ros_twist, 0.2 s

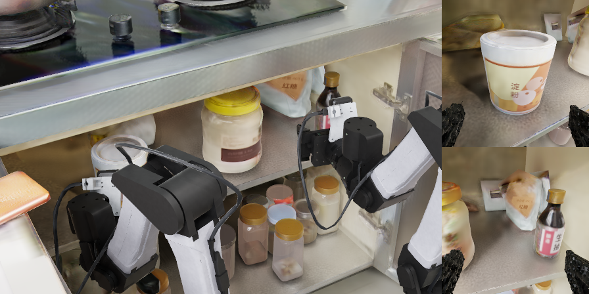R 380 -231 127, 97 -25 -2, -24 -97 1, 94. L 424 204 77, 88 -47 -12, -47 -88 2, 94. Camera -601 515 861, 75 -39 -54, -48 -88 -2

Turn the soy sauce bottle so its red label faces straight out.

right_twist: {linear: {x: -0.001, y: 0.000, z: -0.002}, angular: {x: 0.00, y: 0.00, z: 0.00}}
right_gripper: {position: 0.094}
left_twist: {linear: {x: 0.000, y: 0.000, z: 0.000}, angular: {x: 0.00, y: 0.00, z: 0.00}}
left_gripper: {position: 0.094}
